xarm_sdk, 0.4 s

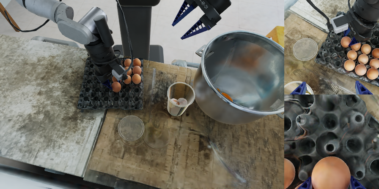R 412 -96 78, 25 24 -94, 69 -72 0, 43. L 390 130 372, 28 -71 -65, -93 -37 0, 57. Camera 820 17 783, -46 0 -89, 0 100 0
right.set_servo_cartesian([411.9, -96.2, 77.7, -179.8, -20.3, 43.8])
right.set_gripper_position(352)
left.set_servo_cartesian([390.2, 130.5, 371.7, 179.9, -49.8, -68.1])
left.set_gripper_position(473)

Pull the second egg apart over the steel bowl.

right.set_servo_cartesian([412.3, -96.4, 84.4, -179.7, -20.3, 43.7])
right.set_gripper_position(255)
left.set_gripper_position(478)
